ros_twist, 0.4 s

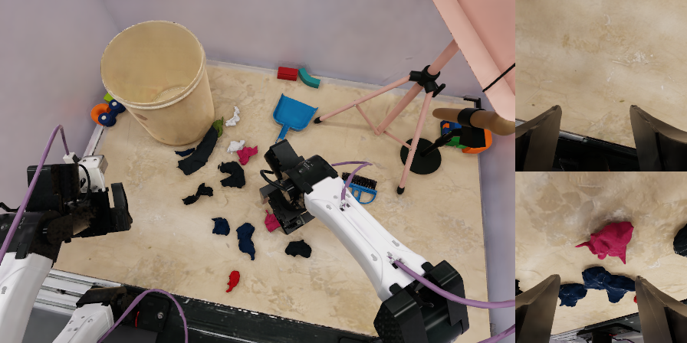R 282 -7 65, 1 5 -100, -76 -65 -4, 70. L 188 357 119, 35 13 -93, 31 -95 -1, 65. Camera 147 10 755, 32 6 -94, 19 -98 0

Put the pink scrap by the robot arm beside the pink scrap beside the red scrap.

right_twist: {linear: {x: 0.000, y: 0.000, z: 0.001}, angular: {x: -0.01, y: -0.01, z: 0.01}}
right_gripper: {position: 0.071}
left_twist: {linear: {x: 0.002, y: -0.001, z: 0.000}, angular: {x: -0.01, y: 0.01, z: 0.01}}
left_gripper: {position: 0.066}
